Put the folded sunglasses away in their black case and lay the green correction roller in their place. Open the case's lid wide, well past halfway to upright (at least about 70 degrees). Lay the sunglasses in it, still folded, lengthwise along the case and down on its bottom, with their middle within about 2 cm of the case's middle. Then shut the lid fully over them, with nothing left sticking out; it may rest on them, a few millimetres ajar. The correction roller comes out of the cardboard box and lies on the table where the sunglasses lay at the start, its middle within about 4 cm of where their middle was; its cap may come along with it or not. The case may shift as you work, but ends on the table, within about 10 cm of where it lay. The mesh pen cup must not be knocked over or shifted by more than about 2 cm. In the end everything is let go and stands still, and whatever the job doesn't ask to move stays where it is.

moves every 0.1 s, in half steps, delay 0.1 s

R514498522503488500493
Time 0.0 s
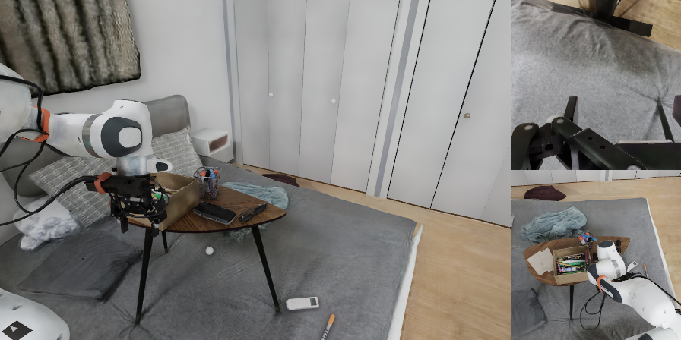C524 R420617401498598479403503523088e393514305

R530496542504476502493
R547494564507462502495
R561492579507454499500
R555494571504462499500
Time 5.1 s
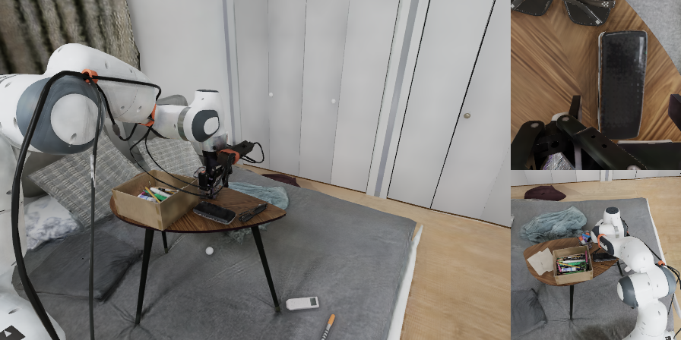C524 R466622460502600505448505415082e416523352

R503560488
R499550488
R499540488
R499534488
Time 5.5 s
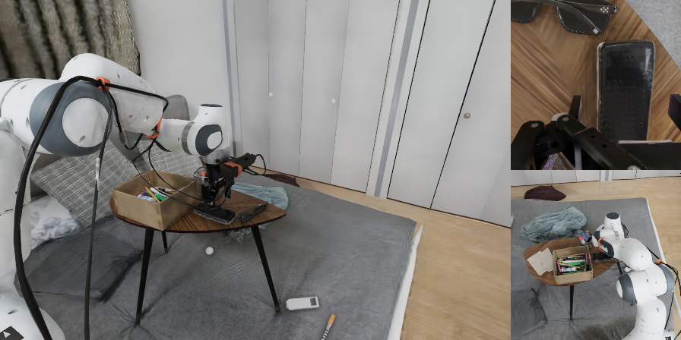C524 R467630460502600505448505415082e418524354

R498522491
R498520491
R498518491
R498522491
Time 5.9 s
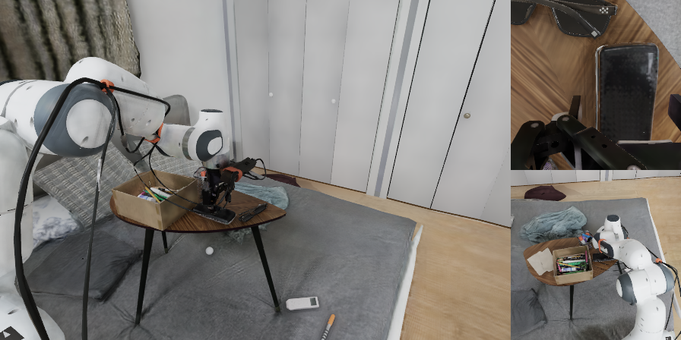C524 R467633459502600505448505415082e418525355

R498524491
R497524492
R497518492
R497512492
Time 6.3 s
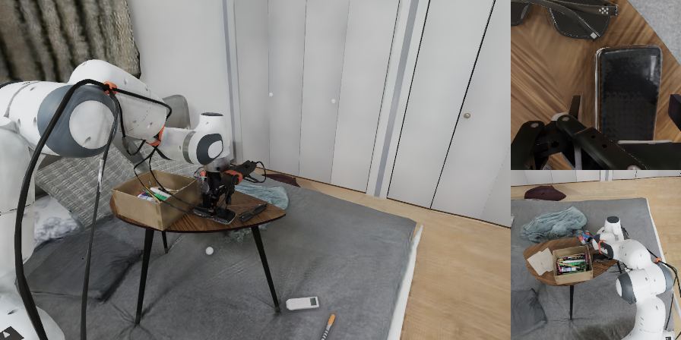C524 R467636459502600505448505415082e419525356

R497506492
R497504492
R497502492
R497500492
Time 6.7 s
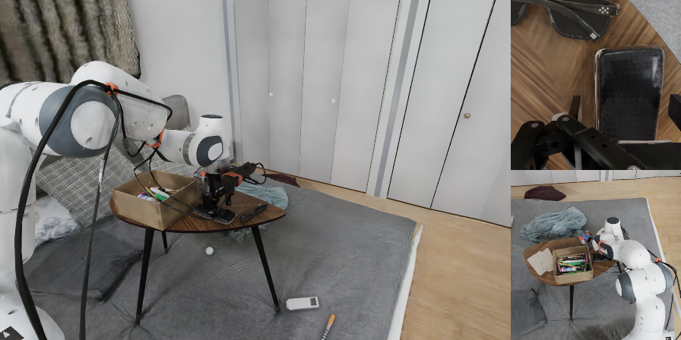C524 R467637459502600505448506415082e419526356

R497496492
R498494494
R498492494
R499494496
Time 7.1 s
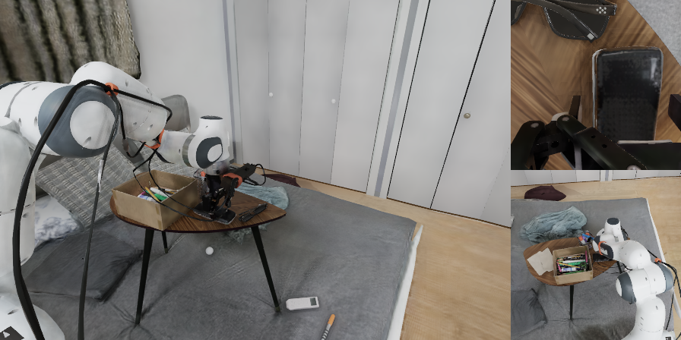C524 R467637459502600505448506415082e419525356

R500496497
hold
hold
hold
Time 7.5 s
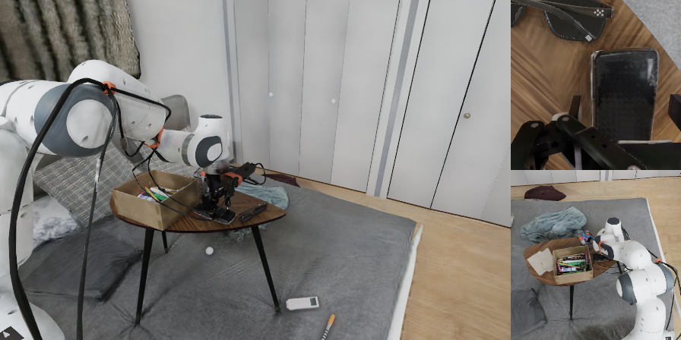C524 R467636458502600506448506415082e418525355

hold
hold
hold
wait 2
R500500500497500500460
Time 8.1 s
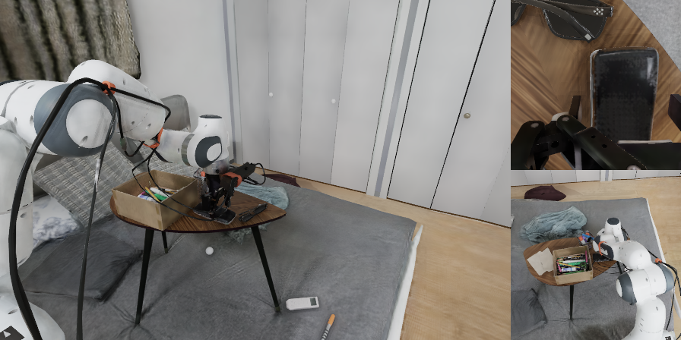C524 R467636458502600505448506415082e418525355

R500500500497500500460
R500500500497500500460
R500500500497502500460
R495496494498502501460
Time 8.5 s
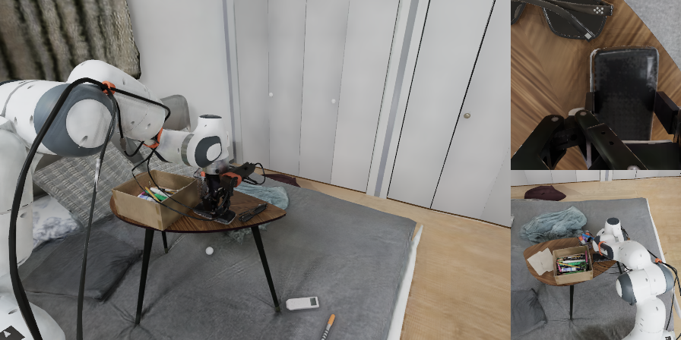C524 R467636458502600506448506415055e418525355

R489492486498502501460
R479488473488502507460
R472486464479502512460
R474486470480502510490
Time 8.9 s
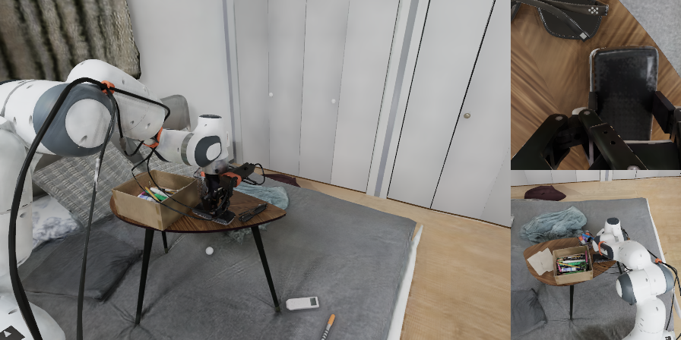C524 R465636455500600501448501414055e418525355

R480480480474502515490
R481476485466502521490
R489474496460502526490
R499478511456502529490
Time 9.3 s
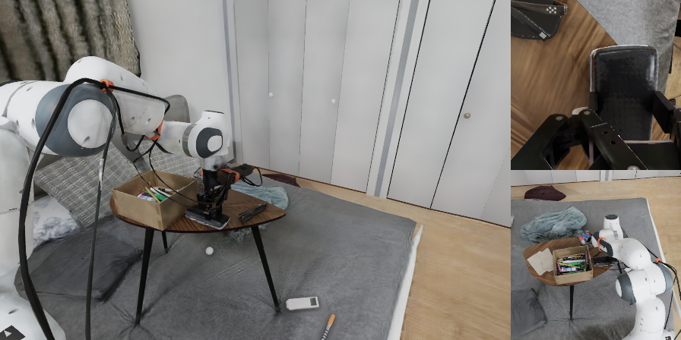C524 R461632449491598484449482416055e419527358

R508486524455502530490
R515490532453502531490
R520500532467502523490
R522508531483502513490
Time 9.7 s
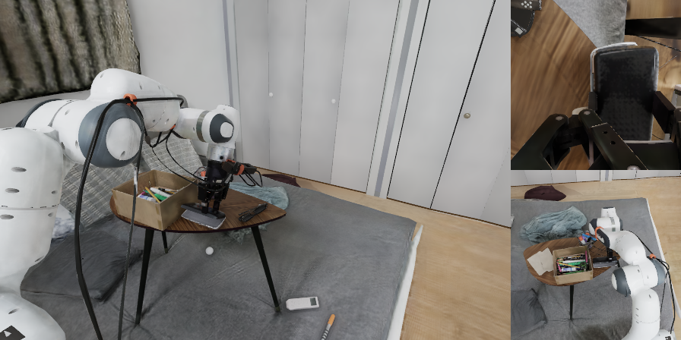C524 R459628449479590462453457423055e424537369

R520508525493502508490
R513500517
R511494511
R509494508
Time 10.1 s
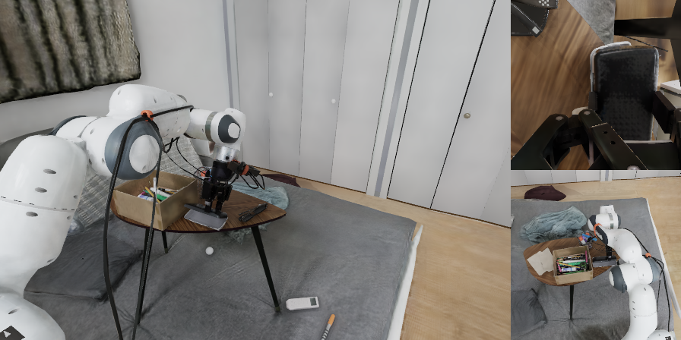C524 R461630451477588459454453425055e427544375

R508498507
R504502505
R500504503
R498504501
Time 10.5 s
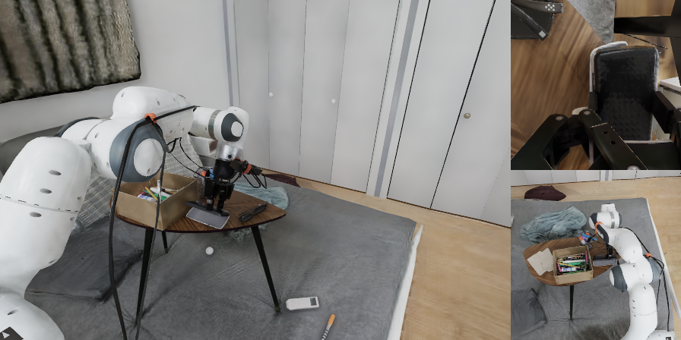C524 R462629452475588460454453425055e429545375

hold
hold
hold
hold
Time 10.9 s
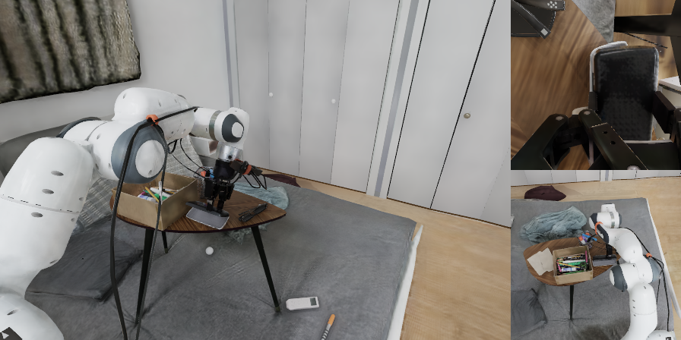C524 R462630453475588460454453425055e429546376

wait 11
R500498497500500500515
R500498497500500500515
R499502496508500494515
R499506493515500491510
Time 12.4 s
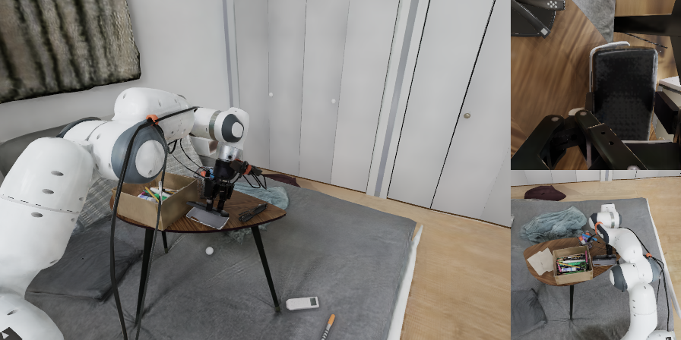C524 R462630453475588460454453425069e428544374

R498510491522500486500
R496510485525500483500
R501512484531498478500
R505512486538498473500
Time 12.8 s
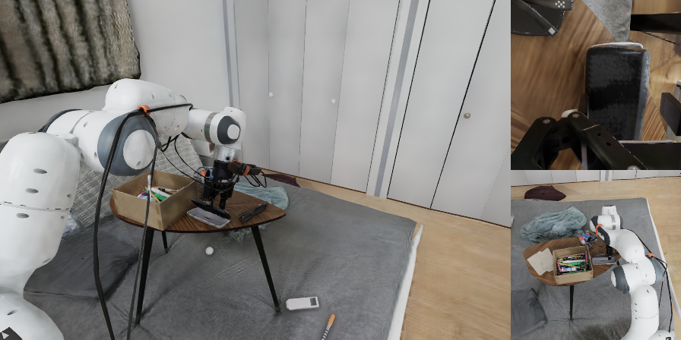C524 R463631454481594472451466420070e425537369

R507510487542498470500
R508506484544498469500
R509500485545498467492
R510496487545498467492
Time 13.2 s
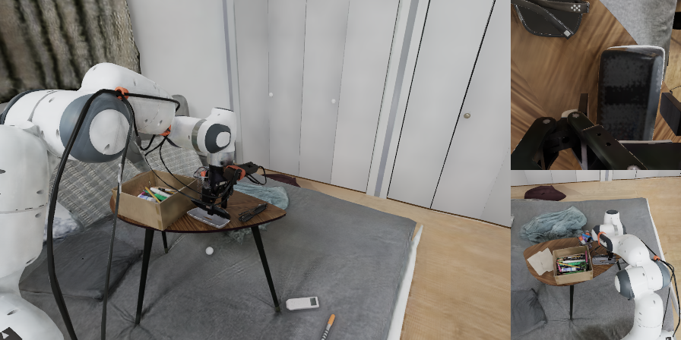C524 R465633456493600494447491416069e420527358

R510490490545498467481
R508488494544498466488
R508484497540498469476
R503482498535498473486
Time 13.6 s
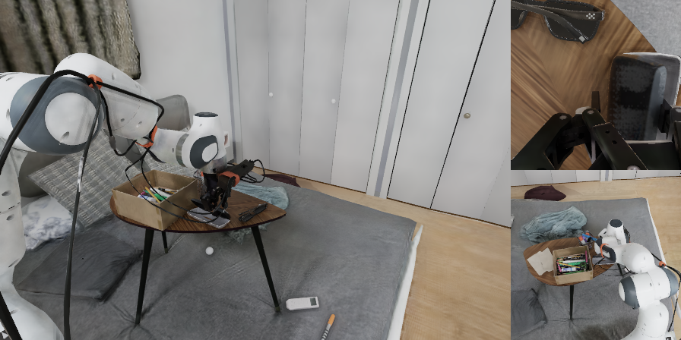C524 R467632456508598517448518417049e415521348

R500480500524500482473
R501480502513500487483
R501482504507500492464
R503486508504498495472
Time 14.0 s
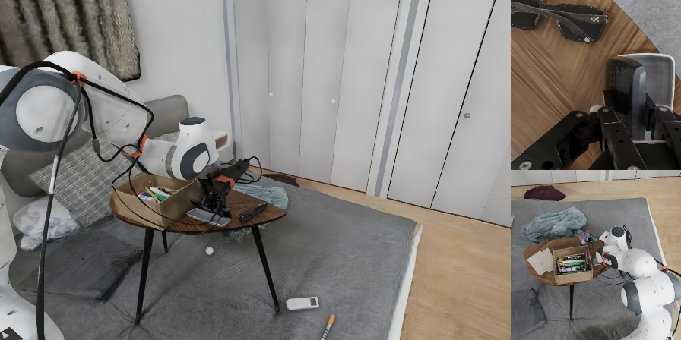C524 R467630456513596525449529419020e413519343

R504482515493498501480
R506476521484498505483
R506474528474498512483
R511474540469498516483
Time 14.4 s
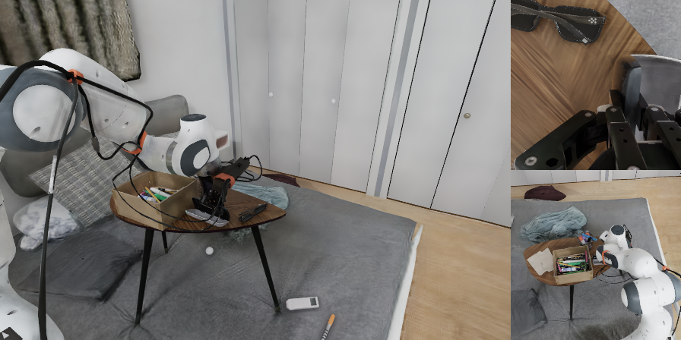C524 R467628454511598519448522417017e414519344

R513490546475498514490
R510504548483498511490
R506516544491496507490
R503520536495496506490
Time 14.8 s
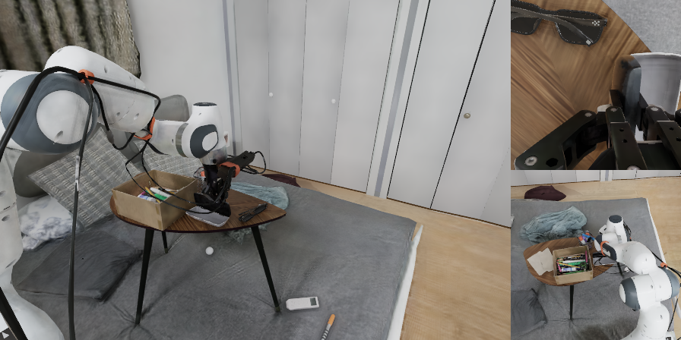C524 R469626457506599509447510416017e416521349

R500514530498496504514
R498506524498496504512
R497492522500496503511
R497480522
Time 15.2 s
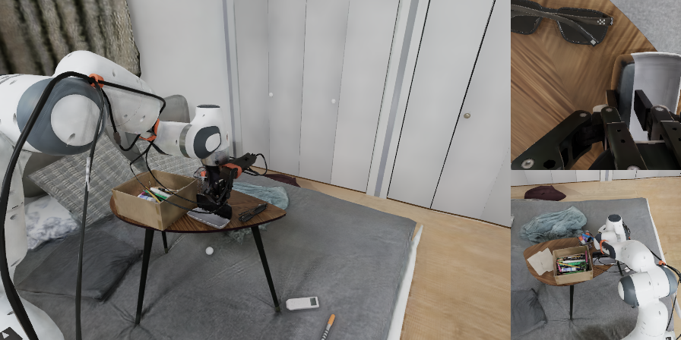C524 R469628458505600508447509416029e417522351

R496464521
R496452518
R482430519
R468414520
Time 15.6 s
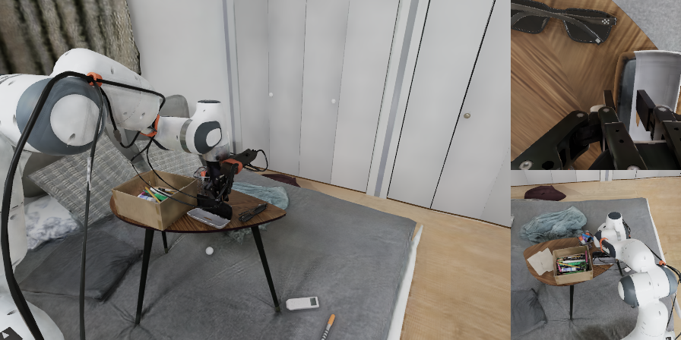C524 R469623459505600508447509416028e416522350

R466430519
R474456515
R484480512
R491496512
